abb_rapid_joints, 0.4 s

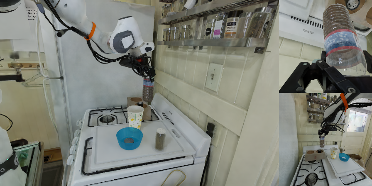R joints 4 6 9 -115 -4 149 4, 679 142 307, 47 8 -88, -17 98 -1, 63. Camera 245 -545 504, 45 83 -33, 88 -47 4
MoveAbsJ [3.6,6.0,8.6,-114.8,-3.9,149.4,3.8], vmax, fine, tool0;
g_MoveTo 62.7;

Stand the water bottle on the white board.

MoveAbsJ [0.6,5.2,6.3,-119.4,-1.4,154.7,0.4], vmax, fine, tool0;
g_MoveTo 23.5;
